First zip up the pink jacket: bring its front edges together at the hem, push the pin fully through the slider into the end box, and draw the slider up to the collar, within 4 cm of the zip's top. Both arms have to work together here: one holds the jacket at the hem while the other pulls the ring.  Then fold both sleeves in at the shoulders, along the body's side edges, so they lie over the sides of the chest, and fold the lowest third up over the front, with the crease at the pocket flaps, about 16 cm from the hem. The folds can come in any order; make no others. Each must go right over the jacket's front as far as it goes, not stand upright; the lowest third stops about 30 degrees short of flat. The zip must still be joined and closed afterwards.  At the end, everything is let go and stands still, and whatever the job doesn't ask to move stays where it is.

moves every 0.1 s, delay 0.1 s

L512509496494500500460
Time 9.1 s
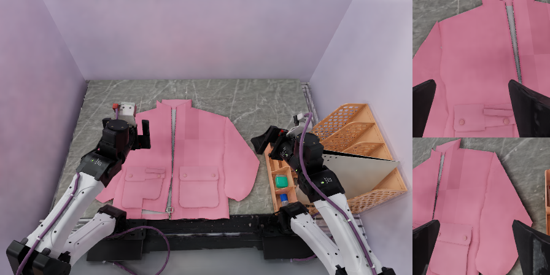C559 R552680358469539587589544512088 L440685368502546589600502497087

L524517492488499500460
L531521490485499500460
L532520489483496499460
L529516489484493498460
L527510490487492498469
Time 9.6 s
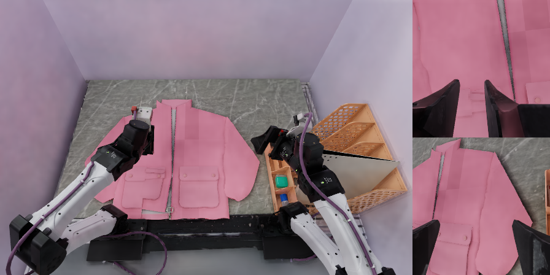C559 R552680358469539587589544512088 L452696364504564577600504492008

L529511490487493498491
L529515489485493498500
L528514489485493498500
L530515489485493499500
L533515488484494498500
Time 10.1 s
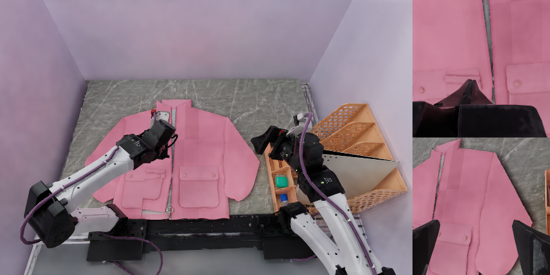C559 R552680358469539587589544512088 L464704360500578562600503495000

L533515487484495498500
L535517486483495497500
L536518484482495497500
L536516485483496497500
L537518484482496498500
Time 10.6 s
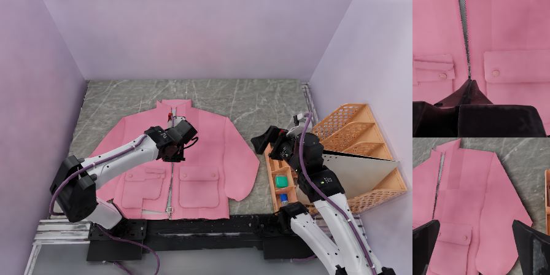C559 R552680358469539587589544512088 L477713356498589545600503498000

L537518483481496498500
L536517483481497498500
L537518481480497498500
L537518480480497498500
L536516481481497498500
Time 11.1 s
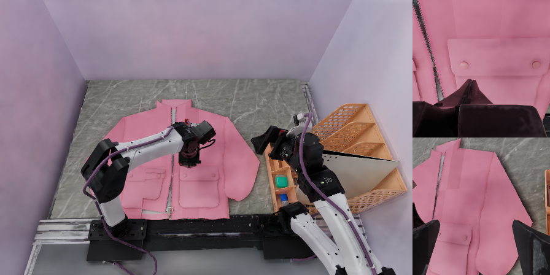C559 R552680358469539587589544512088 L491722352498597525600502500000

L536518480480497499500
L533517480480497499500
L530515481481497500500
L521510482485498500500
L512509485489498500500
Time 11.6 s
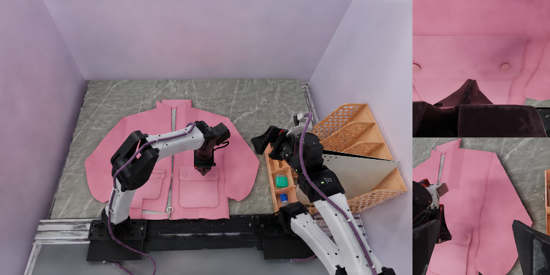C559 R552680358469539587589544512088 L503731349499600505600501502000

L506508488493499500500
L503509492496499501500
L502510493497499501500
L501508493497499501500
L501505493
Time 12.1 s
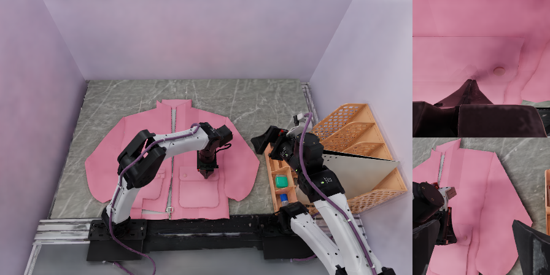C559 R552680358469539587589544512088 L505734347499600502600501502000

L500507492497499502500
L499510492497499502500
L499512492497499502500
L498513492497500502500
L498513493497500502500
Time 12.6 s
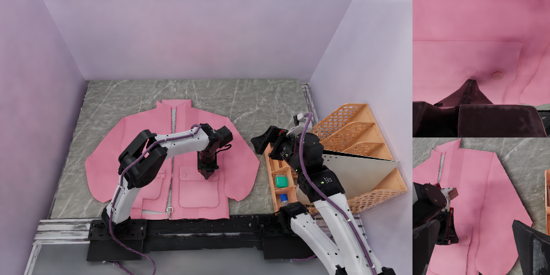C559 R552680358469539587589544512088 L505736347499600501600500502000

L499512493497500502500
L499509493497500502500
L498507493
L498505493
L497504492
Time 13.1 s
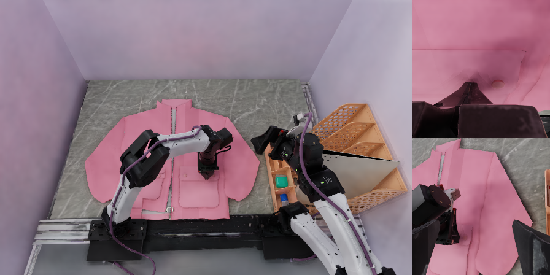C559 R552680358469539587589544512088 L505738347500600501600500502000

L497504492497500502500
L497504492497500502500
L497503493
L498502494
L498502495
L498502496
L499502496
L499502496
L499502496
L499502496
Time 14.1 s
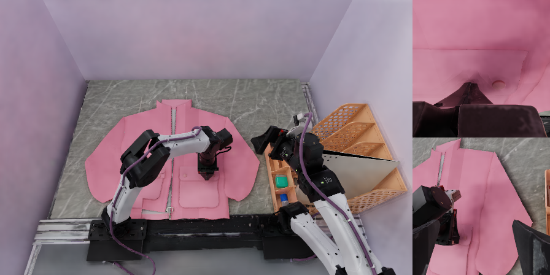C559 R552680358469539587589544512088 L505739347499600500600501503000

L499502496
L499501497
L492502499
L486502501
L476502505
L466502508499502501500
L457502511499504502500
L448502513500506505500
L440502517501507508500
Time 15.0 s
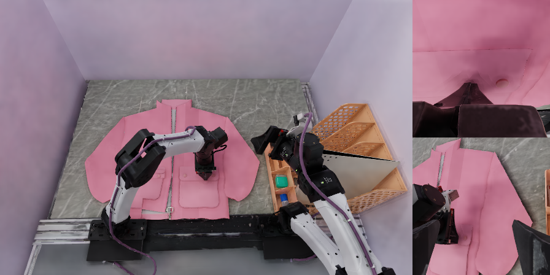C559 R552680358469539587589544512088 L502739347508600497600492503000

L437502520502507510500
L434502523504507511500
L432501525505507512500
L430501527507507512500
L430501529508507512500
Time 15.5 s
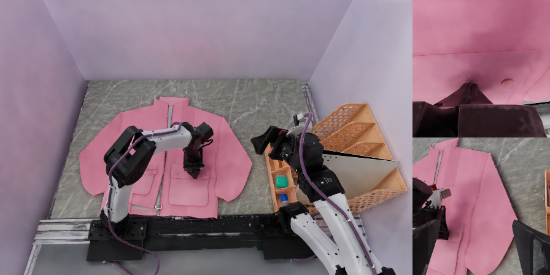C559 R552680358469539587589544512088 L491739349511599491599489499000

L432501529509507513500
L437501529509507513500
L442501528510506513500
L449501525510505513500
L450502525510504514500
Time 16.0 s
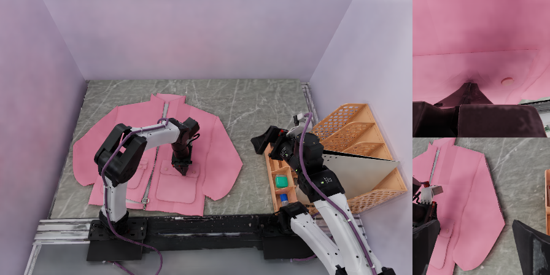C559 R552680358469539587589544512088 L482738351512599490599488495000

L452502525510504514500
L452502525510504514500
L451502525510503514500
L450503526510503514500
L450503526511503515500
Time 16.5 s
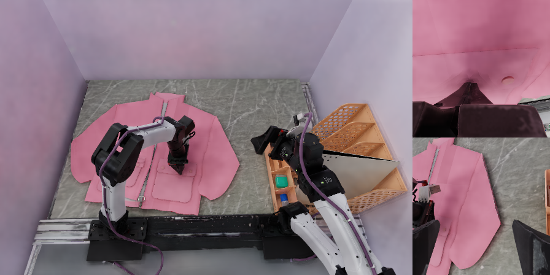C559 R552680358469539587589544512088 L478738352512599489599487492000

L451503525511502515500
L454503524511502515500
L456503524511502515500
L458503523511502515500
L459504523510501515500
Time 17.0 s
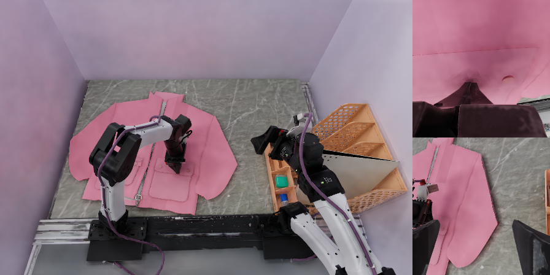C559 R552680358469539587589544512088 L476738353512599489599487491000

L459503523510501515500
L459503523510501515500
L460503523510501515500
L460503523510501515500
R487506495502495499460 L467500519509501512500
R474512490503489497460 L474496515507501509500
R465515486504486496460 L480494512505500507500
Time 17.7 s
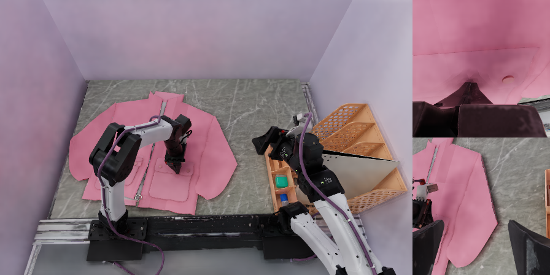C559 R549682357466540585589543515050 L476738353512599489599487491000

R462512487507485496460 L487490508503500505500
R464508490509487497460 L494487504502500502500
R466506493510488498470 L499484501500500500500
R465505493511488498491 L500475505
R463505493511488498500 L499466509503499499500
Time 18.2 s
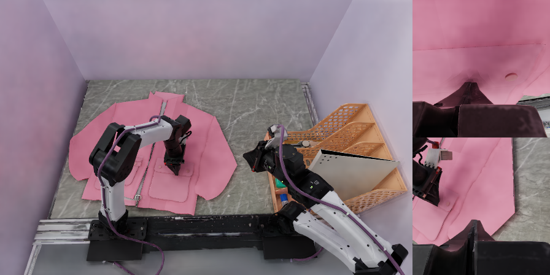C559 R534690349449540576585538537000 L475737351510599486599489491000

R463506493510488498500 L499460510504499499500
R462506493510487498500 L487462511506500499500
R461506493510487498500 L475466511509500499500
R462504493511487499500 L466469511510501499500
R460504491511486500500 L455475512511501500500
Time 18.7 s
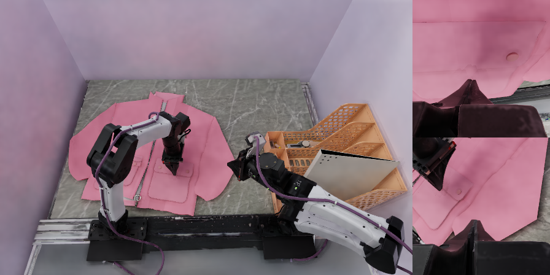C559 R520698343437540567578529556000 L472730350509598484599490492000

R460503491511486501500 L448482510510502502500
R459502490510486501500 L446487509510503503500
R457501489510485502500 L445488509510504504500
R456501488510484502500 L445487510511505504500
R457502488510484502500 L445487511512505504500
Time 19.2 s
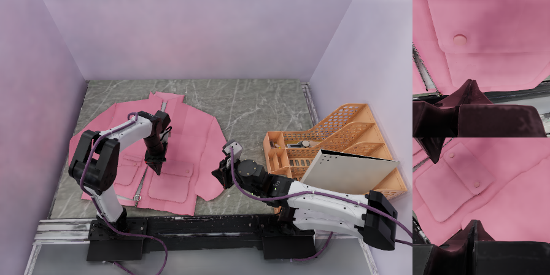C559 R506706339429541557568521570000 L455728348508599486599491494000

R456502485509482502500 L444488510512506504500
R454501484509481502500 L443488509511506505500
R453499483509481503500 L443489509511506505500
R451496483509481504500 L442489509511506506500
R447490483509481506500 L441489507511506506500
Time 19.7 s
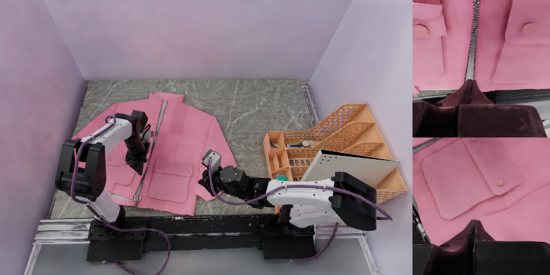C559 R494717333423547544554512583000 L437728348506599489600494493000

R445484485509481507500 L442489507511506507500
R443485484509480507500 L457490509510506506500
R444487483509480506500 L471490510509506506500
R447489482508480506500 L483491511508506505500
R459486486506484506500 L486491511508504504500
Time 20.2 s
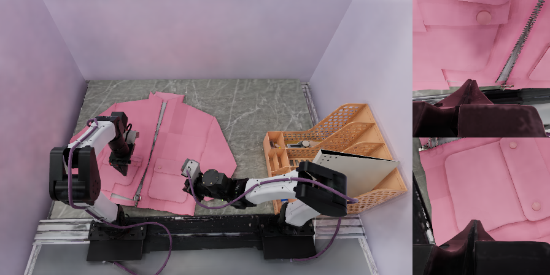C559 R479722328417547529536505593000 L426727347503600491599496490000

R464485488506486506500 L487491511508503504500
R467484489505488506500 L488491511508502504500
R467485489505489506500 L489491510508501503500
R470487488504489506500 L492493509506500503500
R474487490504491506500 L494496507504500502500
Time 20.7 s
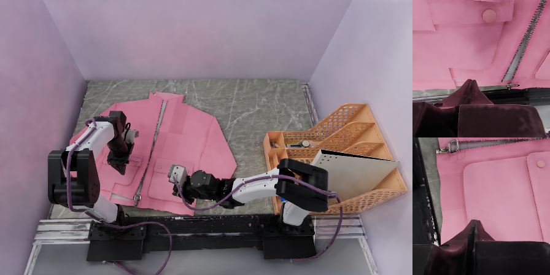C559 R471724325415548521525502597000 L424725348501600496599499487000

R475485491504492506500 L498499505
R475484492504492506500 L500500504
R476484492503492506500 L501500504
R477485492503493506500 L501500503
R479486492503493505500 L501499502
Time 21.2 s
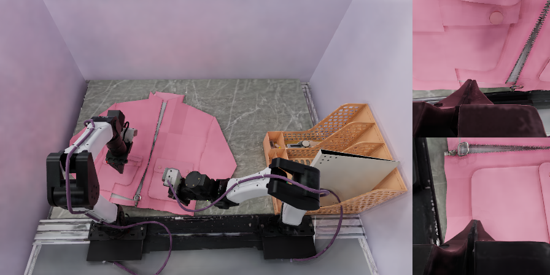C559 R468725324414548516519501598000 L423725349499600498599501486000

R481485493502494506500 L501499502
R483483494502495506500
R485483495502496506500
R486483495502497506500
R486483495502497506500
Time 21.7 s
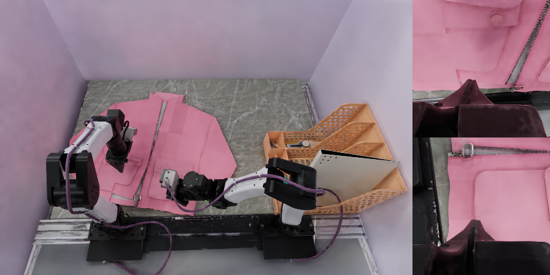C559 R467726323414548515517500599000 L423725350499600499599501486000

R485483496502497506500
R487485496501497506500
R491489498501498504500
R496496499
hold
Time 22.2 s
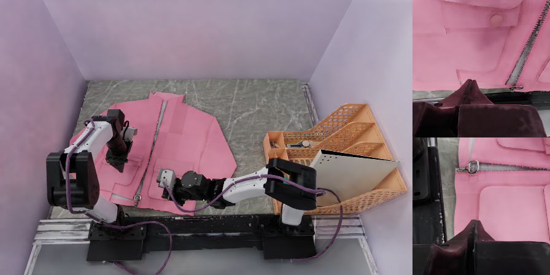C559 R463722322411543513514499599000 L423725350499600498599501486000

hold
hold
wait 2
R495511495
R489521492
R490521492
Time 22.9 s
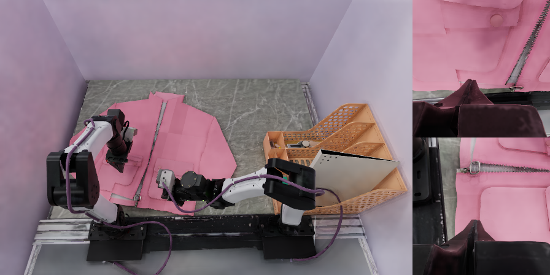C559 R461724320411543512512499599000 L423725350499600498599501486000

R491521494
R492513498500503502500
R490508500500504504500
R496510500500504503500
R501508502500504502500
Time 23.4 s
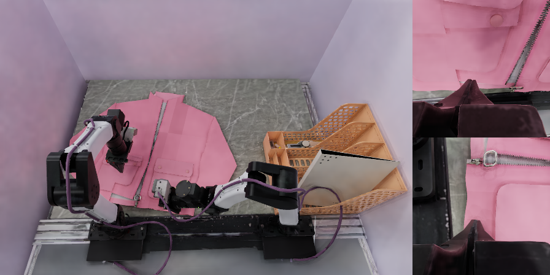C559 R458732317411544510510499599000 L423725350499600498599501486000

R506509503499504501500
R508508504499504500500
R511511503499504499500
R514515503499504498500
R516520502499504497500
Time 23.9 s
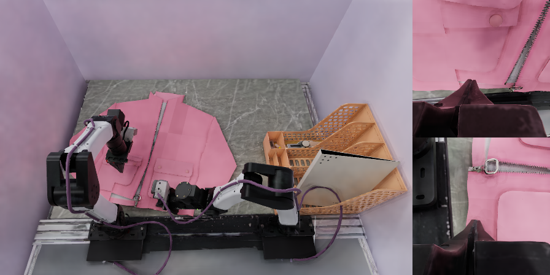C559 R457731317409540510511498599000 L423725350499600498599501487000

R517521502498504497500
R515518502498504497500
R516518502498504495500
R515518502498504494500
R516518502498503494500
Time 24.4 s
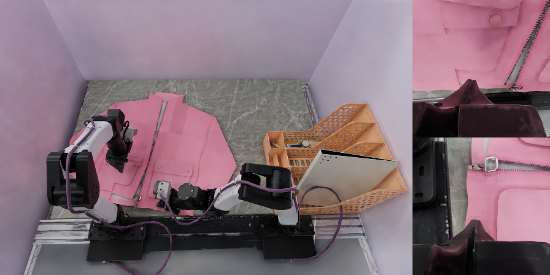C559 R457732317408538511511498599000 L423725350499600498599501487000

R516518502498504494500
R516518502498503494500
R515518502498503494500
R514518501498503493500
R513518501499502493500
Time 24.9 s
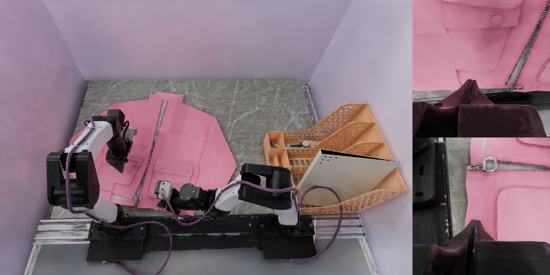C559 R458732317408537512512499599000 L423725350499600498599501487000

R512518501499502492500
R511518501499501492500
R512519501499501492500
R513521500499501493500
R514522500499501493500
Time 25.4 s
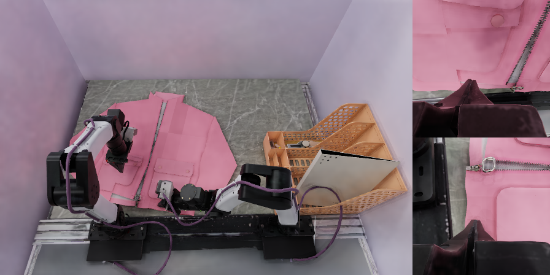C559 R459732317407536512513500599000 L423725350499600498599501487000

R513522500499501492500
R512522500499500492500
R511522500499500491500
R511522500499500491500
R511522500499500491500
R511522500499500491500
R511522500499500491500
R511522500499500491500
R511522500499500491500 L498511499
R511522500499500491500 L496520498
R511522500499500491500 L495523497
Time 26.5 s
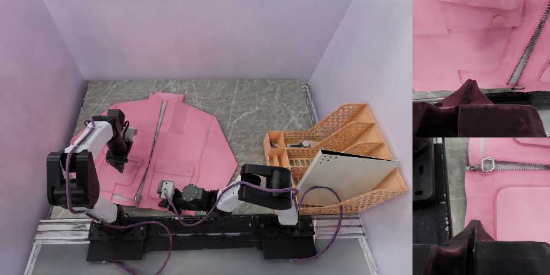C559 R459732317407535513514500599000 L423726350499600499599501487000

R511522500499500491500 L495526494499501500500
R511522500499500491500 L495524495
R511522500499500491500 L495522496
R511522500499500491500 L496518496
R511522500499500491500 L496516496
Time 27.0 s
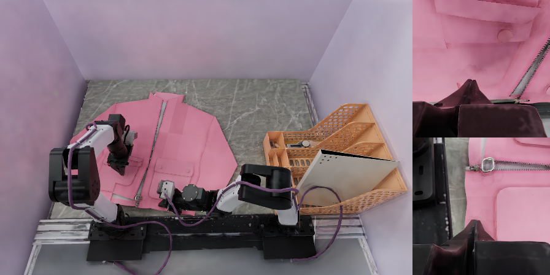C559 R459732317407535513514500599000 L422732349499600498599501488000

R511522500499500491500 L497515496
R511522500499500491500 L497515495
R511522500499500491500 L497515492
R511522500499500491500 L498515490
R511522500499500491500 L498514489
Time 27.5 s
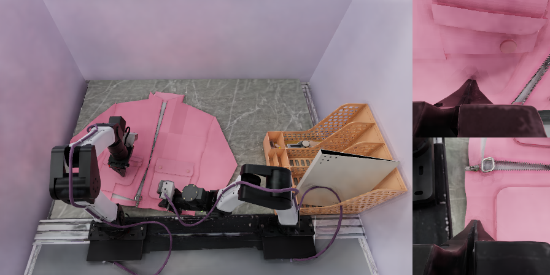C559 R459732317407535513514500599000 L422735349499600499599501488000

R511522500499500491500 L498511491
R511522500499500491500 L498508493
R511522500499500491500 L497506495
R511522500499500491500 L497506494
R511522500499500491500 L498506493
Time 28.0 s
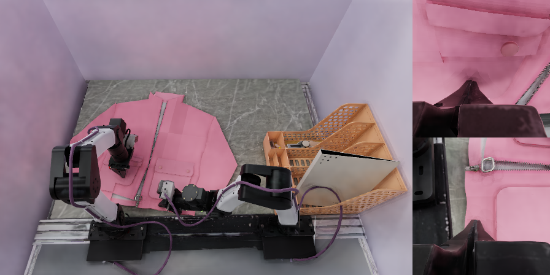C559 R459732317407535513514500599000 L422737349499600499599501487000

R511522500499500491500 L498505493
R511522500499500491500 L498505494
R511522500499500491500 L499505494
R511522500499500491500 L504505494
R511522500499500491500 L509505494
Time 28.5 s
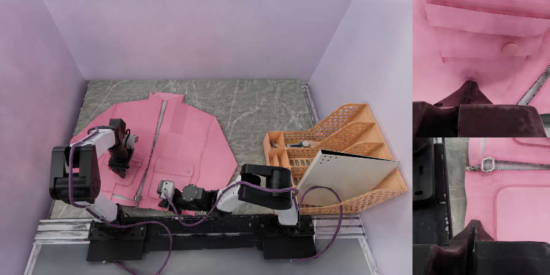C559 R459732317407535513514500599000 L422737349499600499599501487000

R511522500499500491500 L513505494
R511522500499500491500 L515505494
R511522500499500491500 L517505494
R511522500499500491500 L518505494
R511522500499500491500 L518505495500498497500
R511522500499500491500 L519505496500498496500
